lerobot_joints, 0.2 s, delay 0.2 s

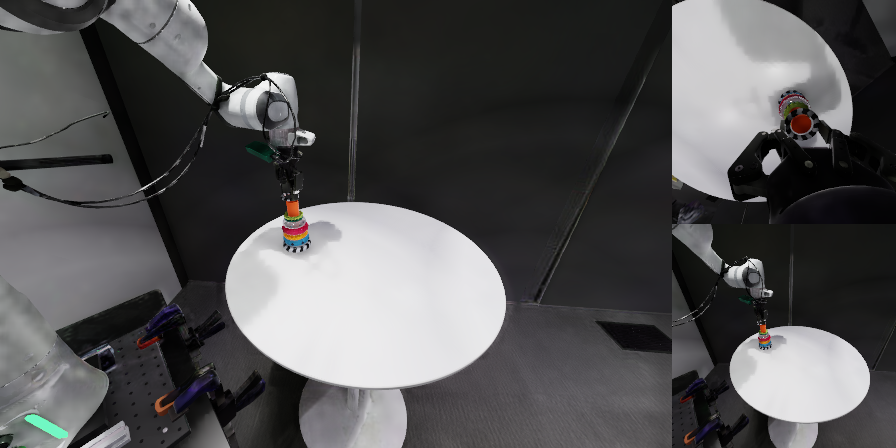R joints 8 22 9 -105 -2 128 22, 616 188 215, 1 4 -100, 6 100 4, 61. Camera 198 -488 544, 59 64 -49, 73 -68 0
{"j1.pos": 8.1, "j2.pos": 22.0, "j3.pos": 9.1, "j4.pos": -105.1, "j5.pos": -2.0, "j6.pos": 128.4, "j7.pos": 22.2, "grip.pos": 70}

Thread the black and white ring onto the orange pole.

{"j1.pos": 9.4, "j2.pos": 23.3, "j3.pos": 8.5, "j4.pos": -102.3, "j5.pos": -3.9, "j6.pos": 126.0, "j7.pos": 25.3, "grip.pos": 24}
